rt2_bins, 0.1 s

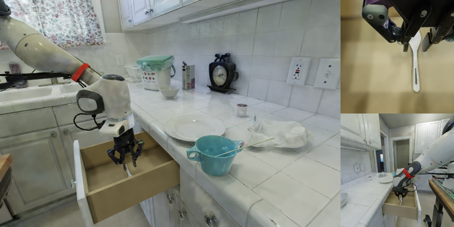R 503 81 75, 2 -1 -100, -100 -1 -2, 35. Camera 388 -478 495, 45 82 -36, 87 -49 -4

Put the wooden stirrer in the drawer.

0 128 128 149 127 127 129 157
